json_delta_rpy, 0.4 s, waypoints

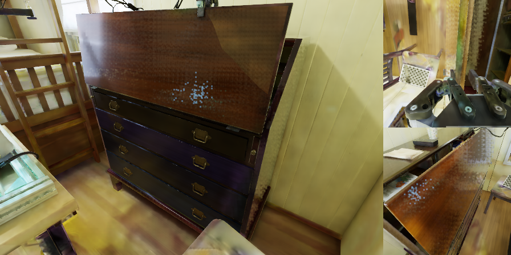R 557 -343 323, -8 -3 -100, 100 4 -8, 33. Camera -9 -693 285, 72 50 -47, 57 -82 1

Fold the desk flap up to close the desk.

{"arm": {"position": {"x": 45.1, "y": -5.1, "z": -14.0}, "rotation": {"roll": 2.2, "pitch": -2.4, "yaw": -1.8}, "grip": 0.38}}
